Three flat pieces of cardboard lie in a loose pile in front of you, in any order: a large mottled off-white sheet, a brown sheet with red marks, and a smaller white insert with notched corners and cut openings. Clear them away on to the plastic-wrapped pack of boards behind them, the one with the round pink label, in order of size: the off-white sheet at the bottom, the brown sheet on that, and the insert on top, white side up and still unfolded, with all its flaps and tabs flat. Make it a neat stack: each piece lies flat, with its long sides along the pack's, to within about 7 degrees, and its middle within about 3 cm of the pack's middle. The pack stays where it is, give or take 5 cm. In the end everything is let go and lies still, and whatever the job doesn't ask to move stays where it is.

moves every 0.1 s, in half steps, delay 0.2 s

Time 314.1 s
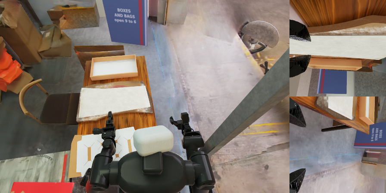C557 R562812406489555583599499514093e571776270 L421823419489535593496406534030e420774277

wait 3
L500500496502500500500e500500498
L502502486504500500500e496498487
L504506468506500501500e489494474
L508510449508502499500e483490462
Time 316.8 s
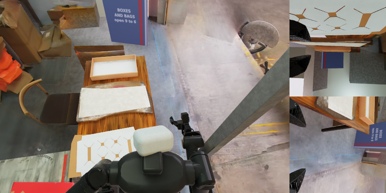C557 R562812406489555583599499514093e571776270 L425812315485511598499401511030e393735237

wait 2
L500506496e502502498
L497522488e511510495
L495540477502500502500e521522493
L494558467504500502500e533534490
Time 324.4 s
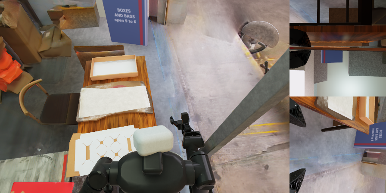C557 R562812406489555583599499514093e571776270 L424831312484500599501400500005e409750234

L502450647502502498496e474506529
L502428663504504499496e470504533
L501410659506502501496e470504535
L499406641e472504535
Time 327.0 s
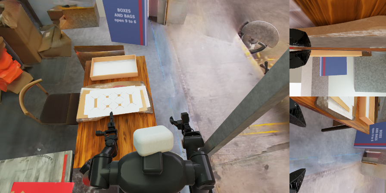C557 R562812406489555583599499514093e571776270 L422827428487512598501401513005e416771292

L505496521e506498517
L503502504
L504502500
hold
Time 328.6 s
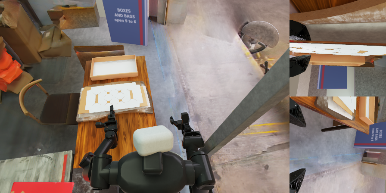C557 R562812406489555583599499514093e571776270 L423826435488533594496406533030e414769299

L500510484488500501500
L501504474
L502506466
L502508466
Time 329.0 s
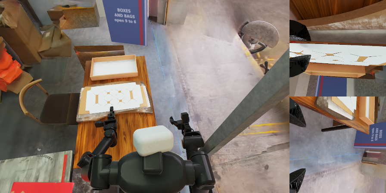C557 R562812406489555583599499514093e571776270 L423828432489542590495409541030e411768298

L500504470
L499504472
L497504473
L499504478
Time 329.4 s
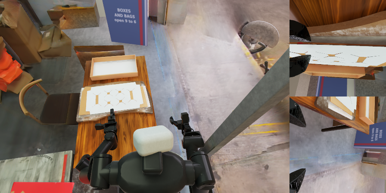C557 R562812406489555583599499514093e571776270 L424829427489542590495409542030e410768293

L496504483
L498496484504500500500
L496484481508498501500
L497482475508498501500
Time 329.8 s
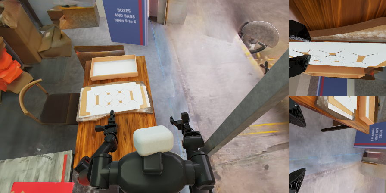C557 R562812406489555583599499514093e571776270 L424827423489540591495408539030e409768290

L499482476506500501500
L499484478506500503500
L498488484506500503500
L499500488
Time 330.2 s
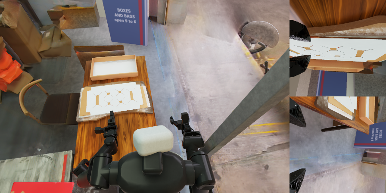C557 R562812406489555583599499514093e571776270 L425823420488534593495406534030e408768286

L495504493
L497504496
L497504496
L497504496
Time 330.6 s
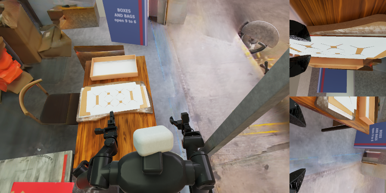C557 R562812406489555583599499514093e571776270 L425822419488534593496406534030e407768285

L497504496
L496504498
hold
hold
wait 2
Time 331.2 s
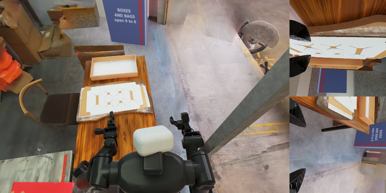C557 R562812406489555583599499514093e571776270 L424823419488534593496406534030e407768285

hold
hold
hold
hold
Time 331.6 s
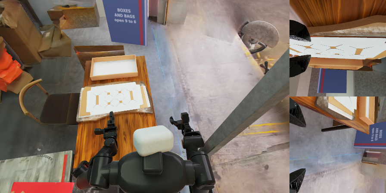C557 R562812406489555583599499514093e571776270 L424823419488534593496406534030e407768285

hold
hold
hold
hold
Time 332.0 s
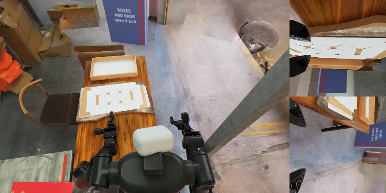C557 R562812406489555583599499514093e571776270 L424823419488534593496406534030e407768285

done
